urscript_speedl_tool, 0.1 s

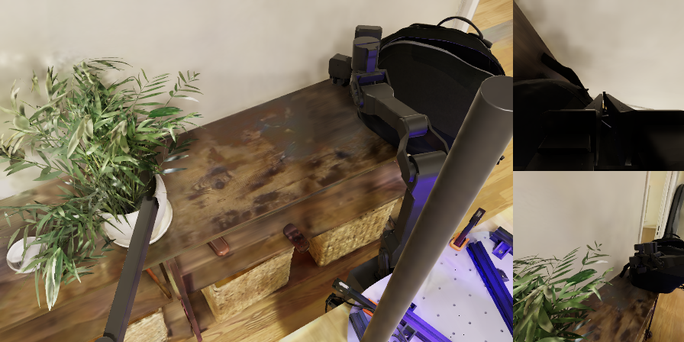R 278 817 968, 21 25 94, -2 -96 26, 3. Camera 1060, 0 81 58, 100 1 0

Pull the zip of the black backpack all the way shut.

speedl(in_tool([0.003, 0.007, -0.001, -0.04, -0.02, 0.00]), a=5)
rq_move(255)
